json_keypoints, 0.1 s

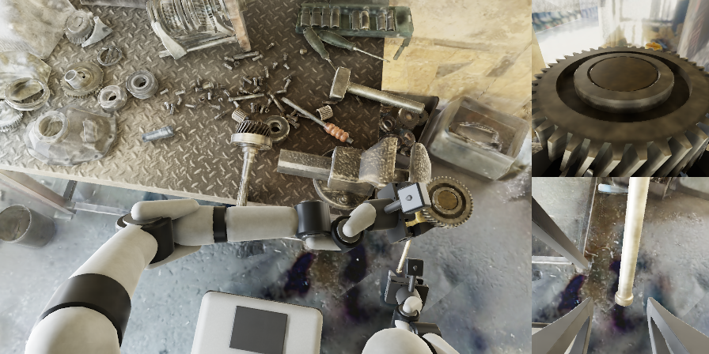R 298 -374 -133, 65 2 -76, 5 -100 1, 44. L 364 -302 296, 28 -95 -14, -96 -29 1, 52. Camera 124 -19 1000, 34 5 -94, 15 -99 0
{"right": {"points": [219.9, -377.1, -42.6, 296.9, -342.5, -133.7, 300.1, -405.9, -132.9]}, "left": {"points": [330.6, -188.2, 313.0, 330.0, -312.3, 296.2, 398.9, -291.7, 295.2]}}

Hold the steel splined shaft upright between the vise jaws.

{"right": {"points": [217.8, -377.1, -43.7, 294.3, -341.6, -135.1, 297.7, -406.5, -134.2]}, "left": {"points": [328.4, -194.4, 334.7, 345.6, -313.7, 324.9, 375.7, -305.3, 324.4]}}
